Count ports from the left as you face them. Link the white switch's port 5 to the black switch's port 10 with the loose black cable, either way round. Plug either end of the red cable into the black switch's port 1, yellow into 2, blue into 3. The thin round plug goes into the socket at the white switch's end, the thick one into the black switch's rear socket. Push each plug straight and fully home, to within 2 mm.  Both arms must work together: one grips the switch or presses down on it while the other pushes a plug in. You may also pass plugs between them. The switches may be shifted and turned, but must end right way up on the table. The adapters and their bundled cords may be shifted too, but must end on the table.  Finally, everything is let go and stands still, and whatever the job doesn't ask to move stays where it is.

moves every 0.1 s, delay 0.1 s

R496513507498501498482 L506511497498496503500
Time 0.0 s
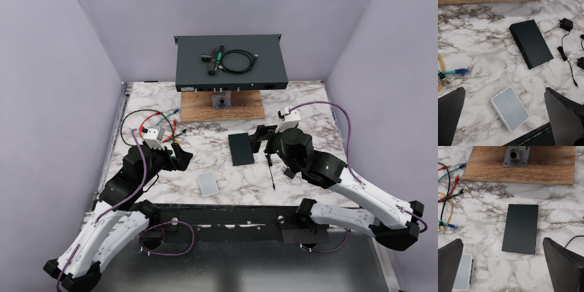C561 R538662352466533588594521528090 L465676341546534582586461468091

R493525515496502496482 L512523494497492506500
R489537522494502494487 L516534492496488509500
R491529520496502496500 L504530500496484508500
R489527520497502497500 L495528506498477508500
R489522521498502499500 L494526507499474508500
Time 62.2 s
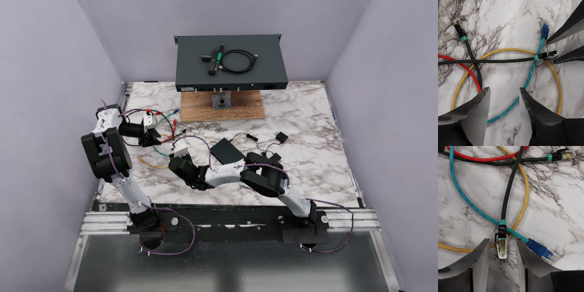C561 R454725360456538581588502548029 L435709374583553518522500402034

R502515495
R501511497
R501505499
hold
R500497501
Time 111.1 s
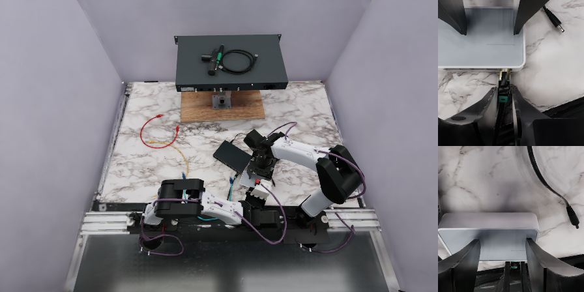C561 R543729337502600504594500466050 L539730318530550581594499466018

R509508493497500495500
R509508493497500495500
R507506494497500496500
R506504495498500497500
R504503495 L498490496
R502501496498500499500 L496481492
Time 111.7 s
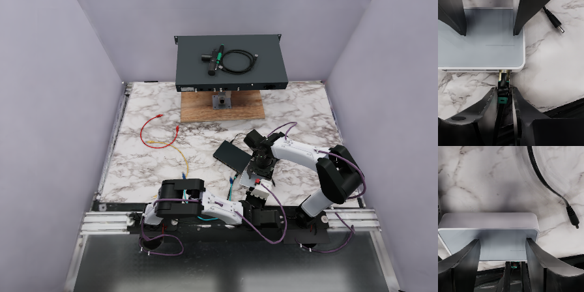C561 R543729337502600504594500466050 L539730319530550581594499466018

R503492496 L494466486
R503484496 L492452482500500500500
R502478496 L483455494500499498500
R501473498 L473462510501498497500
R499469501 L462477527501495498500
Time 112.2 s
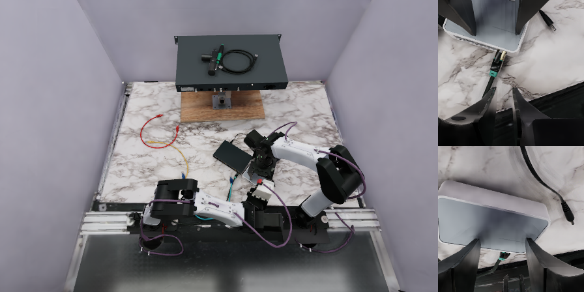C561 R543728336503600502594498467050 L538722315529552581594500466018

R498473501 L466491525501496501500
R489476511502502501510 L469495526501496501500
R479479521502505501510 L472494524501498500500
R470481531502507501507 L467492528501498499500
R476488525500506500500 L476490522
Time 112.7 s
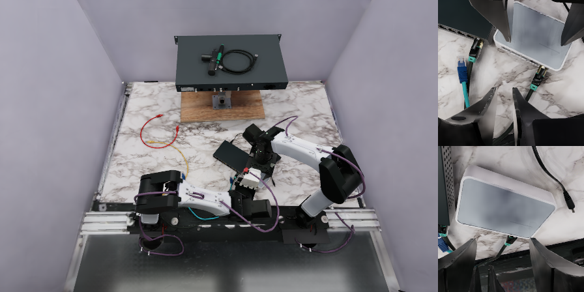C561 R540722340502600504594499465059 L525720326522551583596502474018

R478490523500507499500 L478489523500499497500
R477488523499507499500 L478493521500500497500
R471485530500508500500 L471496525500500499500
R477488524500507500500 L477496520
R478489522500507499500 L479493521500501498500
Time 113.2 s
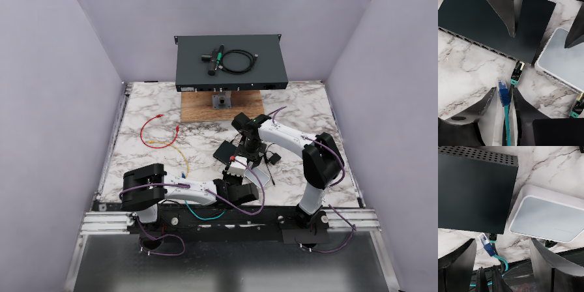C561 R529720352501600505591501457059 L513718337516550585598502481018

R478488521499508499500 L479494521499501497500
R471486529500508499500 L472496525499500498500
R478489522500507499500 L479495520
R480490520499507498500 L481495519500502498500
R481489519498508498500 L481496519500503498500
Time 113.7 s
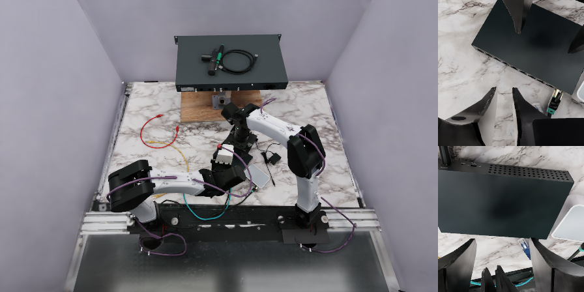C561 R519719362501600505587502450059 L502717348510550586599502487018

R474487527499508498500 L474497524500502498500
R480489520499507499500 L479495520
R490499509498505498500 L482494520501502497500
R498508499497503497500 L483495521501503497500
R498513500498503497500 L477496526500502498500
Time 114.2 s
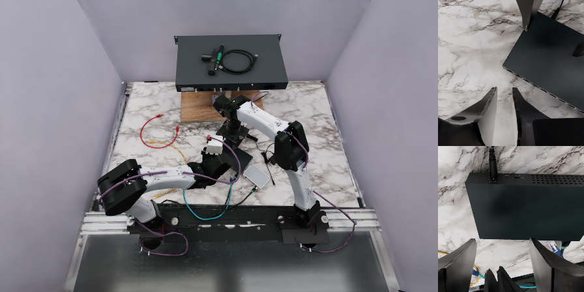C561 R511718371501600505583502444059 L492716357506550586600502492018

R497511501 L481496520
R497510501 L484494519501503497500
R498508500 L484494520501504497500
R498508500 L478495525502503497500
R500508499 L482495521502502497500
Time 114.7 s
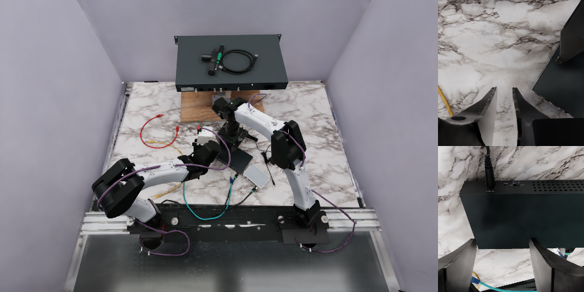C561 R510723371503600503582500442059 L482716367501552586600502497018

R500508499 L485496520502504498512
R499509499 L486496522502504497512
R500512498 L480497527503504497509
R501510498 L485498522503503498500
R500511498 L488503522502505498500
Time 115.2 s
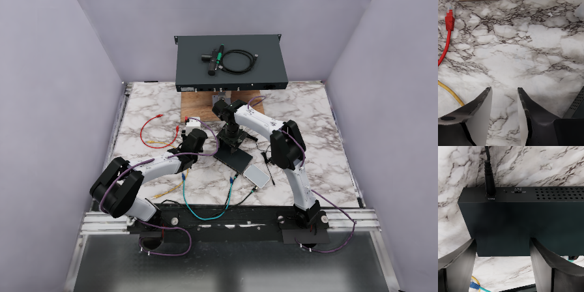C561 R510726372502600504582500442059 L469716377496551586600501504029

R500511498 L488507523501506499500
R500513498 L482508529502505498500
R501511498 L486503524503504498500
R500508498 L490499526504506498500
R500508498 L492497529505507497500
